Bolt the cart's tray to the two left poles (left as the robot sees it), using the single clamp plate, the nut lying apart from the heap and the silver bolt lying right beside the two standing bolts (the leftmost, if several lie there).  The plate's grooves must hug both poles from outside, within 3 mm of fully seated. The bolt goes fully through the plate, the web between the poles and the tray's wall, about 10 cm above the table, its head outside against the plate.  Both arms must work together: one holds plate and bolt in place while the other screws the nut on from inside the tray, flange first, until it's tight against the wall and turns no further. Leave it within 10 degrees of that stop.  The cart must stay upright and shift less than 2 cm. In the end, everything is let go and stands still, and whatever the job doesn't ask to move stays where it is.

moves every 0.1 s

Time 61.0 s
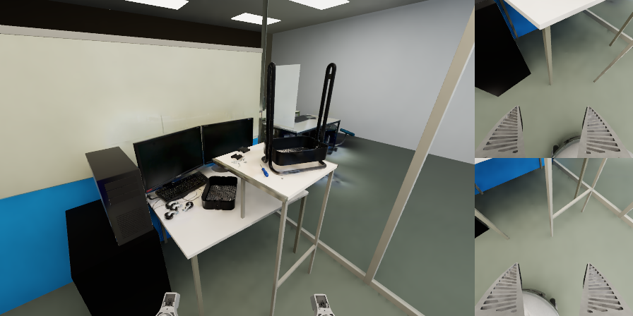C524 R566719351500588548600500499119e554613235 L447719354500586550600501500119e438613235 E500524

R500496502 L499496502 B500500501 E501501
R500491503502500500500 L499491504501500500500
R500477508504500500494 L498477511504500500500
R500468510506501500494 L496467516506500500500
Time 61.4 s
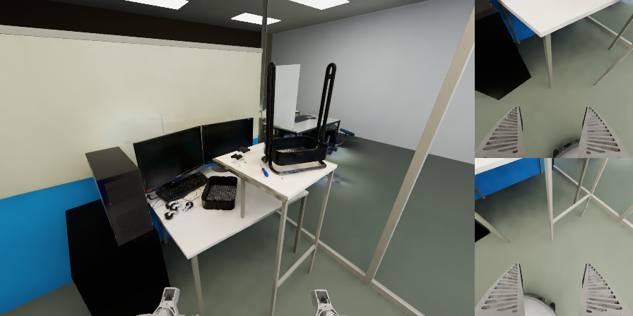C524 R566712354500585552600500499114e554613233 L446713357499584554600501500119e437613234 E500524

R500456514508501499489 L494457520507500500500
R500449515509501499492 L494449523508500500500
R500445517510501499488 L494445525509500499500
R500445517509501500492 L494445525509500499500
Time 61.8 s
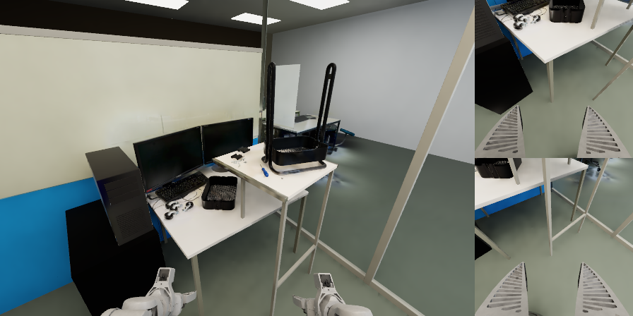C524 R566691362502577563600500497097e553612228 L444692367499577563600501500119e436612233 E500524

R500445517509501500488 L494445525509500500500
R500445518510501499492 L495444526509500500500
R500445518510501499487 L494443527509500500500
R500445518510501499492 L494442527509500500500
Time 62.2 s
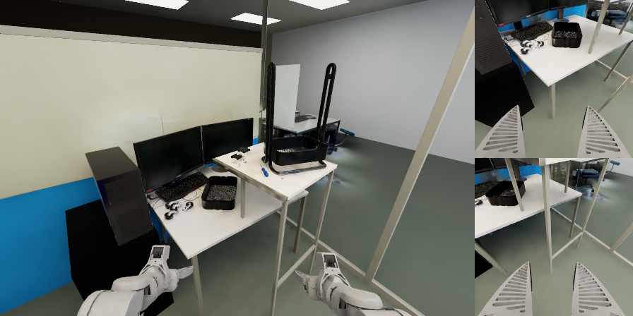C524 R566668370503567574600500496079e552611227 L441670377499569572600501501119e435612235 E500524

R501444518510501499488 L495442528509501499500
R500444518510501499492 L495442528510501499500
R500443520510501499487 L496447525508506500491
R500441521510501500492 L500453522506513500491
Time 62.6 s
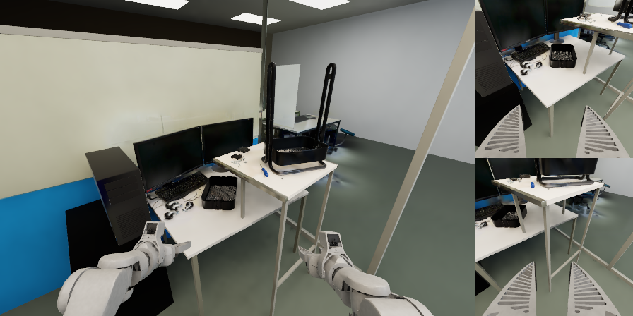C524 R566645377505556583600499495061e551611229 L440648387505560580600499494112e428610241 E500524

R501441521510501500488 L500460519504520500476
R500441522511501499492 L501465516502525501481
R500440522511501499488 L498468515501527502473
R500440522511501499492 L498467516501528502482
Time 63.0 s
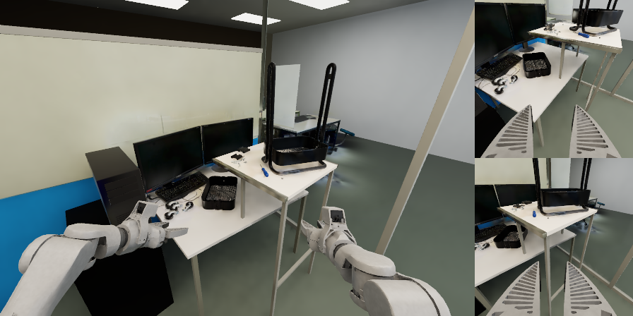C524 R566622386506543590600499493044e550612235 L444635393535558573591498458073e406598250 E500524

R501440522511501499488 L496467516502528502472
R501440521510501500492 L496467517502528502482
R501451517508501500492 L495472515502521502482
R500462513507501499500 L493474514502515501491
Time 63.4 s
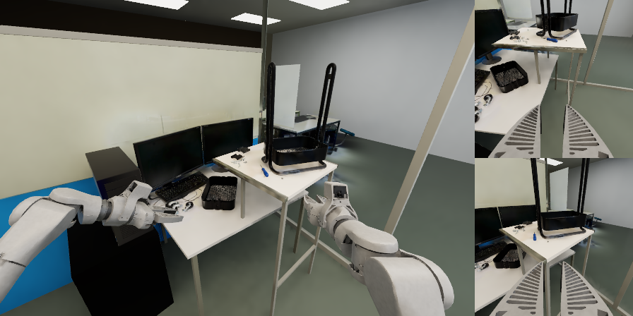C524 R566601393508532594600500492030e549613243 L445625397558558557571499429041e392580263 E500524

R500476508505501499500 L498482509502511500491
R500482506503500500500 L496485508502507501500
R501487504 L499491504501504500500e494483509
R501492503 L498494503501502500500e493485505
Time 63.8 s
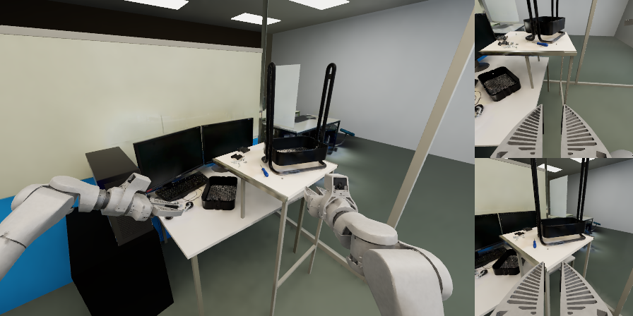C524 R566595395508528596600500492029e549612246 L446621399564557552563499423035e390574269 E500524

R500496502 L495497503
R500498501 L497498502
L500498501
hold
hold
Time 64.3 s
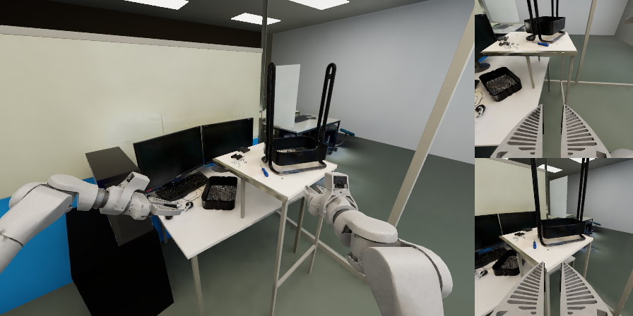C524 R566595395508528596600500492029e549612247 L445621400564557552563500423035e389572270 E502526

E560559
E560559
E523521
hold
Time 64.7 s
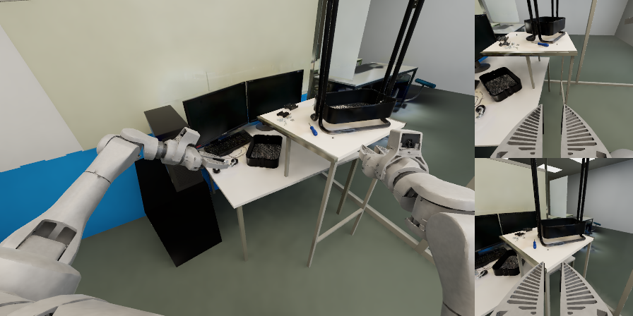C535 R595590378527528592596500472029e548607237 L477616407573557538546500411035e396567292 E513536

hold
B505500499
B510499499
B514498498
B518498498
B520497498
B521496497
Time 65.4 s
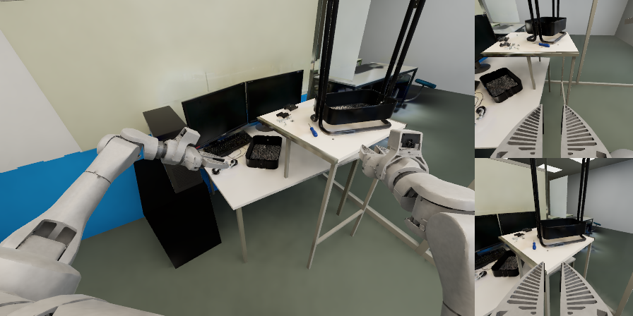C535 R594592379527528592596500472029e548610237 L476618408573557538546500411035e395569292 E513536

B521496497
B521496497
B521496497
B521496497
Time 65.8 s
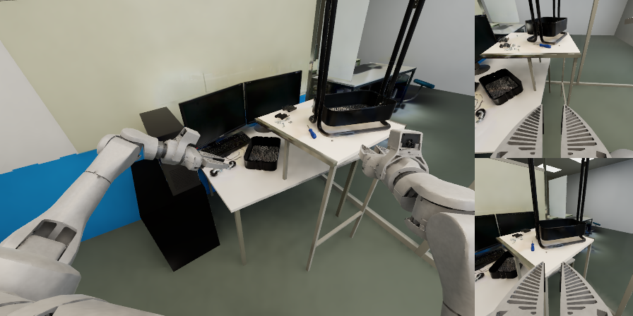C535 R596591380526528592596500473029e552609238 L478617408572557539547500412035e398568291 E513536

B521496497
B521496497
B521496497
B521496497
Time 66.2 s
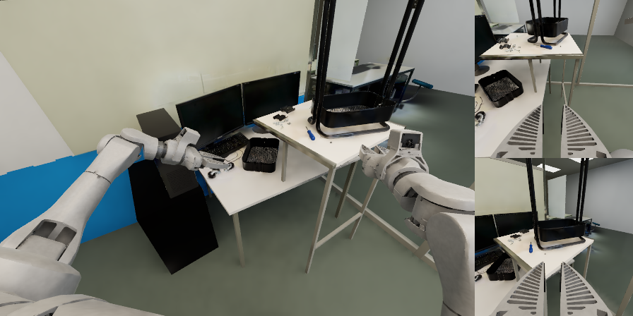C535 R597593380526528592596500473029e552611238 L479619407572557539547500412035e398570291 E513536

B521496497
B521496496
B521496496
B522496497
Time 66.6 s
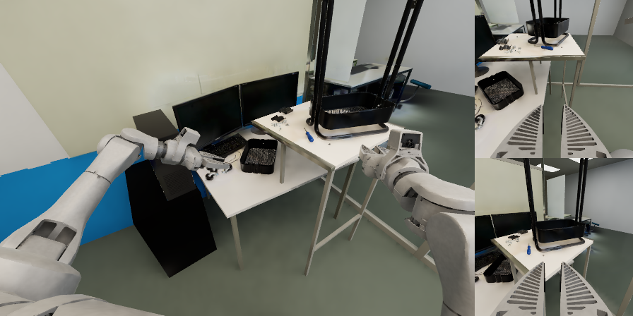C536 R598596377526528592596500472029e553614235 L480622405573557538547500412035e399574289 E513536

B522496497
B522496497
B521496497
B521496497
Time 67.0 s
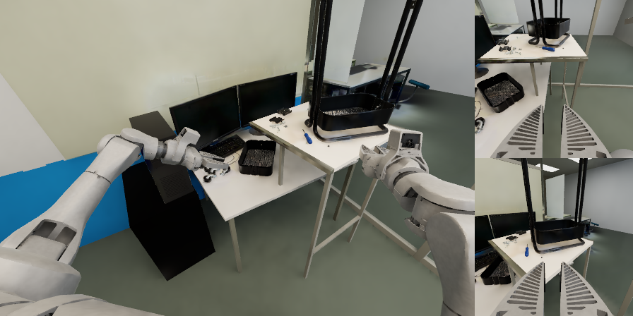C535 R596592380527528592596500472029e549610239 L478618409573557538546500411035e397569293 E513536

B521496497
B521496497
B521496497
B521496497
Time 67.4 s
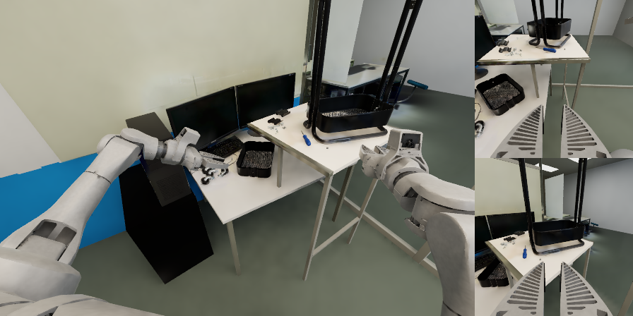C535 R596589384527528592596500472029e550607242 L478615412573557538546500411035e397567296 E513536

B521496497
B521496497
B521496497
B521496497
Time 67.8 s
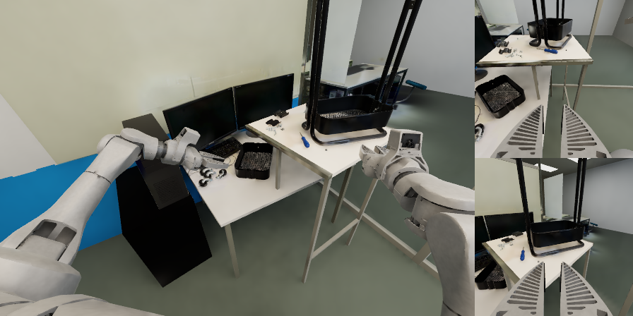C535 R599590375527528592596500472029e553608234 L481616404573557538546500411035e400568288 E513536

B521496497
B521496496
B521496496
B521496497
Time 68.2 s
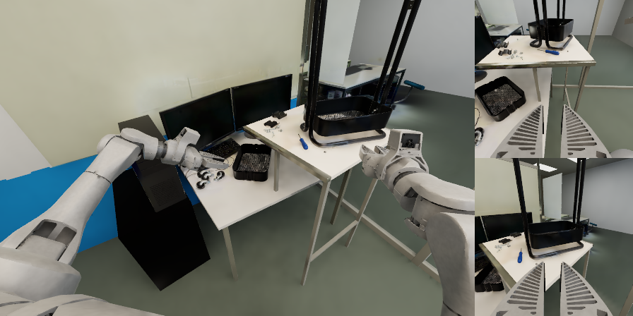C535 R596591380527528592596500472029e549608239 L478617409573557538546500411035e397568293 E513536

B521496497
B522496497
B522496497
B522496497
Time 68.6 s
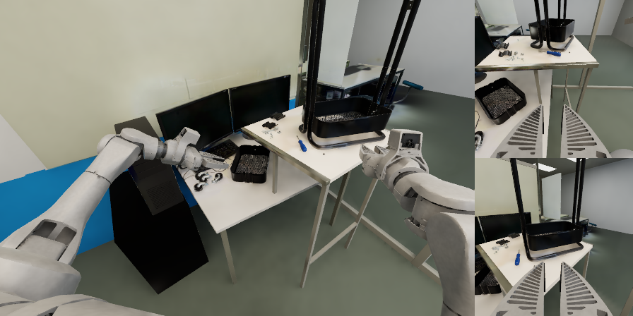C535 R598592378527528592596500472029e552610236 L480618407573557538546500411035e399569290 E513536

B521496497
B521496497
B521496497
B521496497
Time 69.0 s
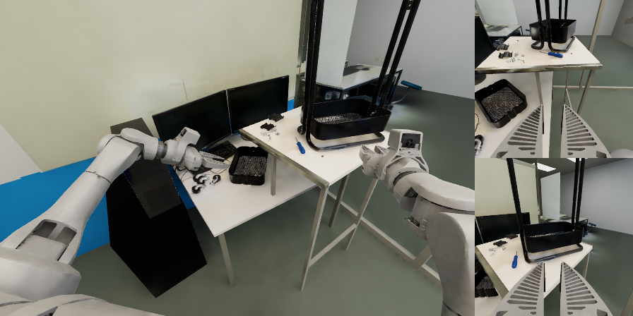C535 R597588379527528592596500472029e550606237 L479614408573557538546500411035e398566292 E513536

B521496496
B521496496
B521496497
B521496497
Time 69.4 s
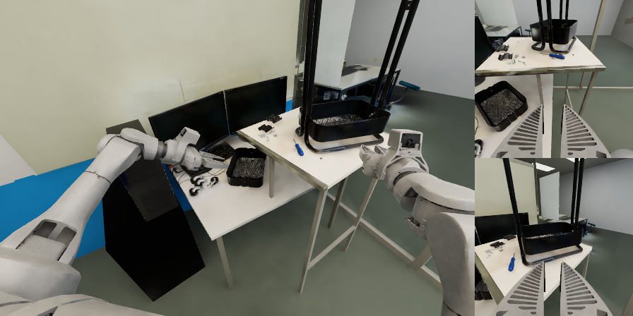C535 R598592381527528592596500471029e551609239 L480618410573557538546500411035e398569294 E513536

B521496497
B521496497
B521496497
B521496497
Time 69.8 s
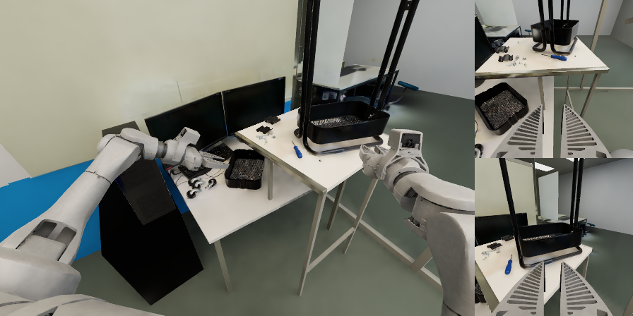C535 R597590378527528592596500472029e552608236 L479616406573557538547500411035e399568289 E513536

B522496497
B522496497
B522496497
B521496497
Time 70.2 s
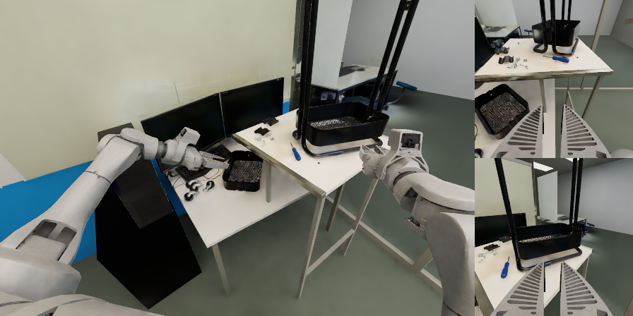C535 R599593379526528592596500473029e554611237 L481619406572557539547500412035e400570290 E513536

B521496497
B521496497
B521496496
B521496497
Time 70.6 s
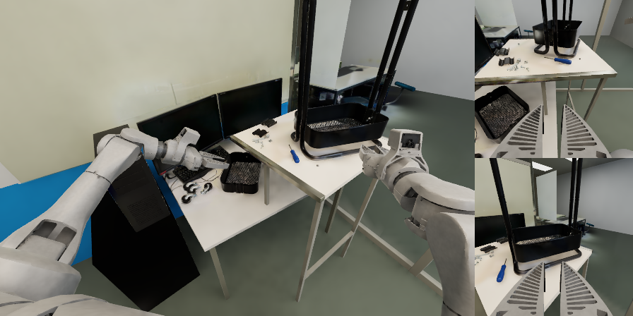C535 R594590381528528592596500471029e546608240 L476616411573557538546500411035e394567295 E513536

B521496497
B521496497
B521496497
B521496497
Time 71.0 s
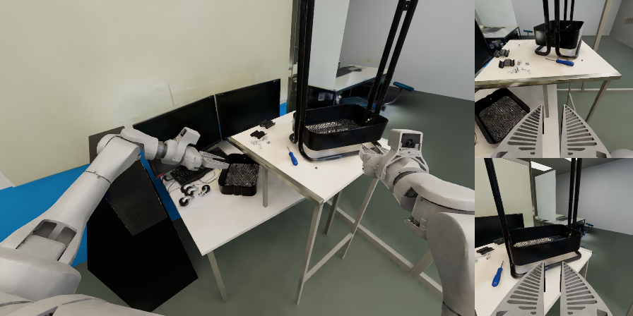C535 R598595377528528592596500471029e550613236 L481621408573557537545500411035e398572293 E513536

B521496497
B522496496
B522496496
B522496497
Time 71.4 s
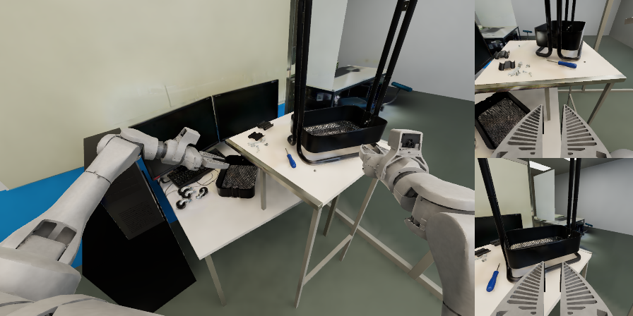C536 R597593378527528592596500472029e551611236 L479619406573557538547500412035e398570289 E513536

B521496497
B521496497
B521496497
B521496497
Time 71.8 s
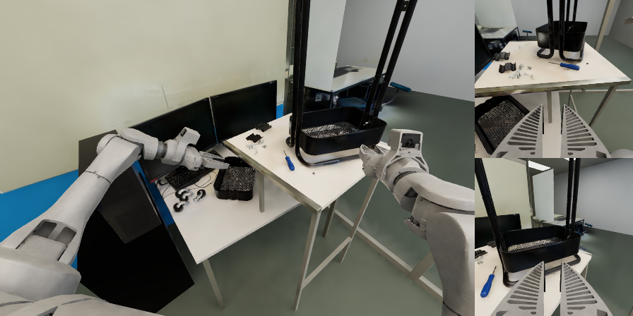C535 R595589377527528592596500472029e549607235 L477615405573557538546500411035e396566289 E513536

B521496497
B521496497
B521496497
B521496497
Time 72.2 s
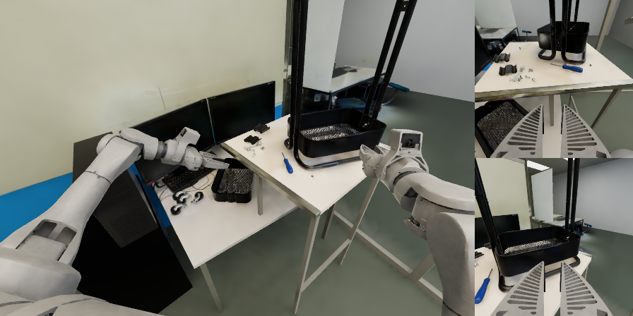C535 R597592380526528592596500473029e552610238 L479618408572557539547500412035e398569291 E513536

B521496497
B522496497
B522496497
B522496496
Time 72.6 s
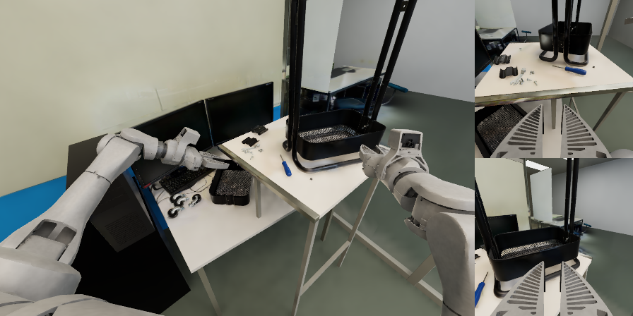C535 R597591379527528592596500472029e550609237 L479617408573557538546500411035e398569292 E513536

B521496496
B521496497
B521496497
B521496497
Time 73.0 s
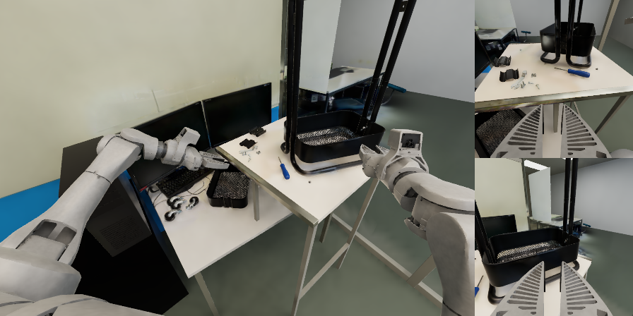C535 R592592379527528592596500472029e545610237 L474618407573557538546500411035e393570292 E513536

B521496497
B521496497
B521496497
B521496497
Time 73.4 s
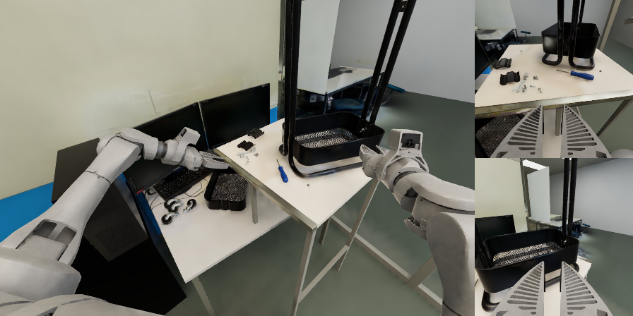C535 R596592379528528592596500471029e548610238 L478618409573557537545500411035e396569294 E513536

B522496497
B522496497
B522496497
B521496497
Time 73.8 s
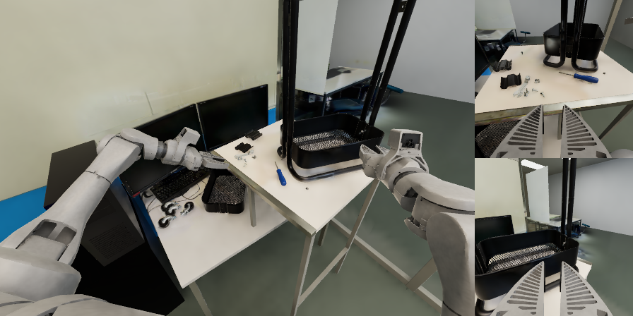C535 R595593377527528592596500472029e550611235 L477619405573557538546500411035e397570289 E513536

B521496497
B521496497
B521496496
B521496496
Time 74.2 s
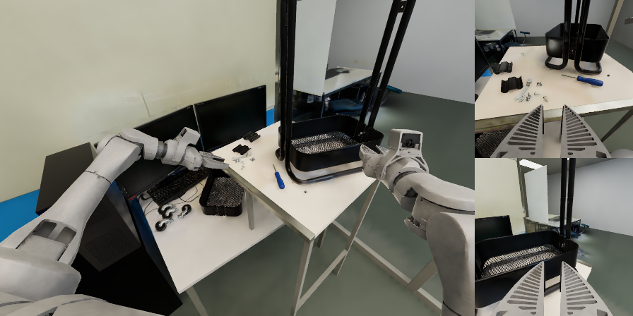C535 R595591381527528592596500472029e549609239 L477617409573557538546500411035e396568293 E513536

B521497497
B521497497
B521497497
B522496497
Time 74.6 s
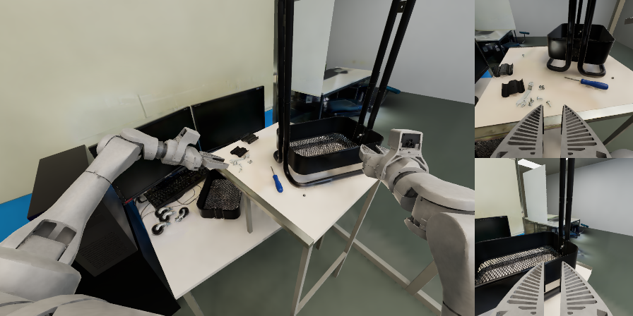C535 R596589378528528592596500470029e547607237 L478615408573557537545500411035e395566294 E513536

B522496497
B522496497
B522496497
B521496497
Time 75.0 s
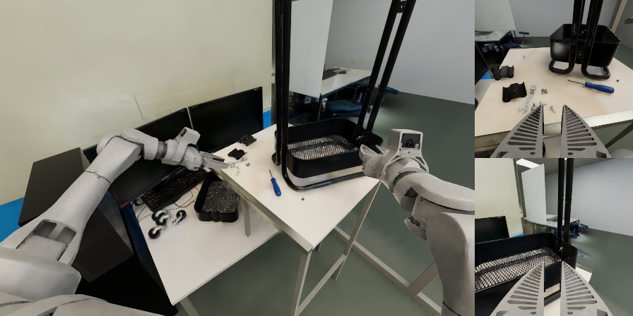C535 R599592378527528592596500472029e553610236 L480618406573557538546500411035e400570290 E513536

B521496497
B521496497
B521496497
B516497497
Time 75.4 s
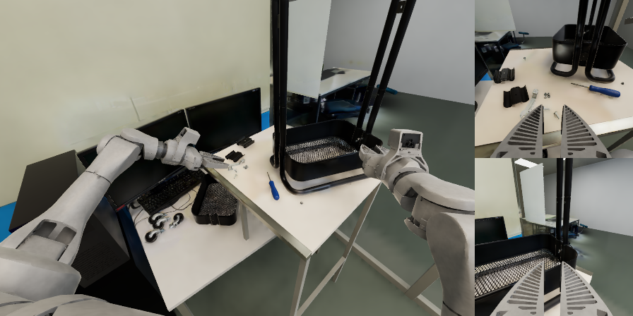C535 R596594377526528592596500473029e551612235 L478620405572557539547500412035e398572288 E513536

B512497498
B507498499
hold
hold
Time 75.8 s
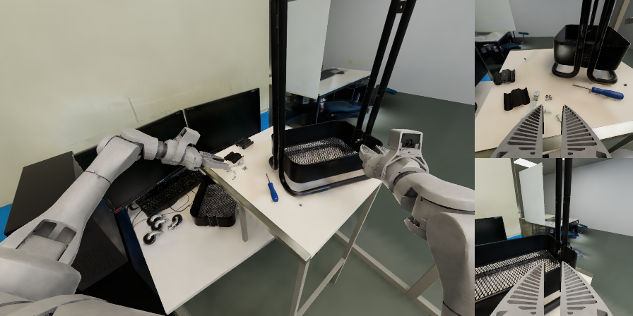C535 R595595378527528592596500472029e548613236 L477621406573557538546500411035e396572291 E513536

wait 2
L500501500500502501500
L501502500499503501500
L501503501499507503500
L504506500499511504500
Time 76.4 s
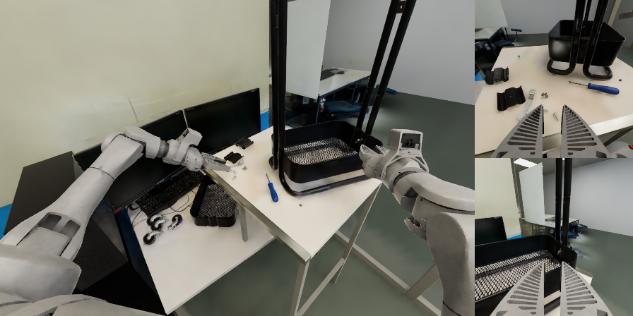C535 R595595378527528592596500472029e548613236 L479624405574560531539499408035e398570295 E513536

L504504503500514506495e509472532
L505504504500517507495e515467539
L502498508500517507495
L504497510500517506500
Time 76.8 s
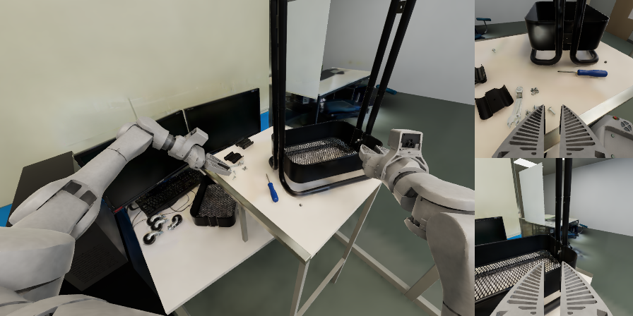C535 R595595378527528592596500472029e548613236 L481631403572568510515498401029e404560309 E513536

L510503507500514504500
L503500513503509503500e524468530
L503498511503504501500
L504501507
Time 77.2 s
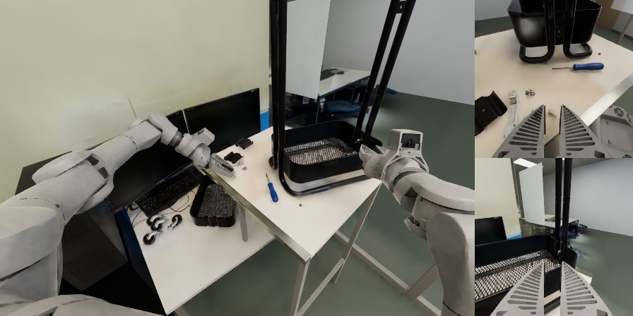C535 R595595378527528592596500472029e548613236 L483634405570571503504500400028e413550320 E513536

L503505502
L502507500e507495506
L501506499e506493506
L498498504
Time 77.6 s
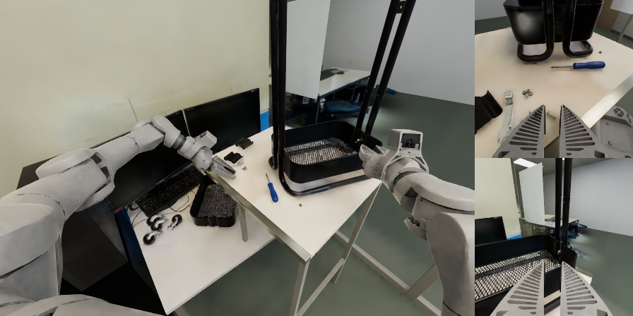C535 R595595378527528592596500472029e548613236 L485636405571571502504499400028e414549321 E513536

L498497503
hold
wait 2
L499503500500501500500
L500506501
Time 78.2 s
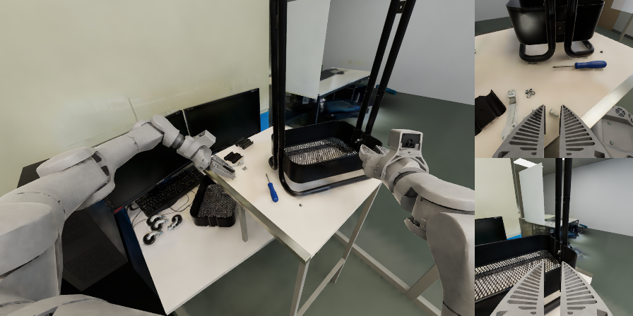C535 R595595378527528592596500472029e548613236 L484637406571571503504500400028e415549322 E513536

L502507499
L502507498
L501506498
L500507498e504495504
